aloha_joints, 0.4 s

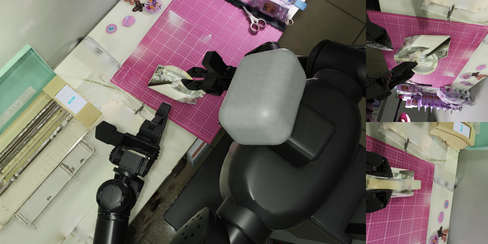R joints 20 -38 18 -141 -49 44 -39, 371 -146 124, 75 16 -64, 21 -98 1, 18. L joints -26 64 -48 -131 146 17 38, 323 8 222, 20 -76 -62, 15 -60 79, 38. Camera 94 226 1216, 16 -21 -96, -79 -61 0
[-0.458, 1.109, -0.845, -2.289, 2.551, 0.301, 0.658, 0.41, 0.342, -0.668, 0.311, -2.469, -0.855, 0.775, -0.684, 0.19]

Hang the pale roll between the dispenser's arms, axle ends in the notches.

[-0.458, 1.109, -0.845, -2.289, 2.551, 0.301, 0.658, 0.42, 0.342, -0.667, 0.321, -2.458, -0.841, 0.763, -0.677, 0.00]
